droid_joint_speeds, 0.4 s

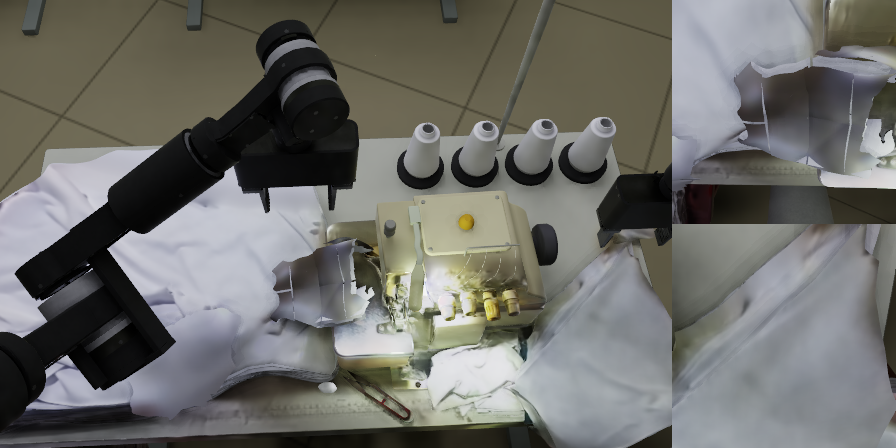R joints -68 74 101 -108 14 131 -7, 482 -440 165, 1 0 -100, 0 -100 0, 80. L joints -137 -110 145 -82 -32 121 -71, 500 45 273, -1 1 -100, 2 -100 -1, 79. Camera 57 13 1032, 47 -2 -88, -4 -100 0

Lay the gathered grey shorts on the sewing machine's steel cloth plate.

[0.00, 0.00, 0.00, 0.00, 0.00, 0.00, 0.00, 0.00, -0.02, 0.04, 0.04, -0.01, -0.08, -0.05, -0.04, 0.00]
